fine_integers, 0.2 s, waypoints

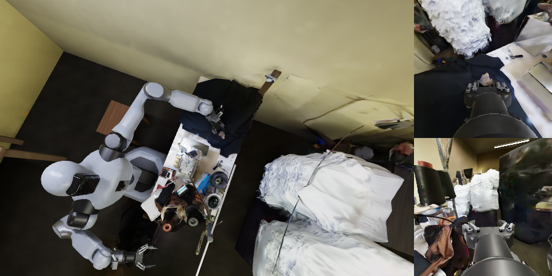R 413 -331 242, 92 26 -29, 26 -97 -2, 90. L 520 544 50, 53 -29 -80, -48 -88 0, 52. Camera 532 215 1549, -7 17 -98, 94 35 0
41287,-33135,24151,-23761,-2951,-17527,8980,51956,54382,5011,27527,-7008,9246,5162

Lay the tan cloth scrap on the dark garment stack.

41287,-33135,24151,-23761,-2951,-17527,8980,51654,54252,4821,27522,-6983,9129,6984
